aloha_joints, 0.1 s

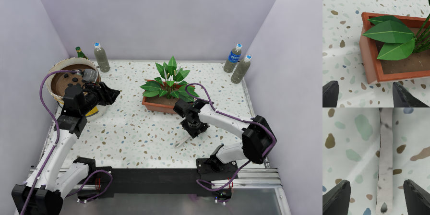R joints 41 75 48 -64 19 101, 163 -190 62, 19 -25 -95, -86 -51 -4, 45. L joints -14 50 44 -7 19 -20, 294 164 266, 82 -54 -22, -42 -81 41, 45. Camera -204 10 951, 50 -6 -86, -8 -100 2
[-0.238, 0.869, 0.766, -0.128, 0.331, -0.355, 0.53, 0.717, 1.313, 0.833, -1.119, 0.325, 1.769, 0.53]

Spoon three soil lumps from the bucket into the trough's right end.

[-0.427, 0.861, 0.693, -0.009, 0.152, -0.333, 0.53, 0.664, 1.248, 0.928, -1.254, 0.291, 1.658, 0.52]
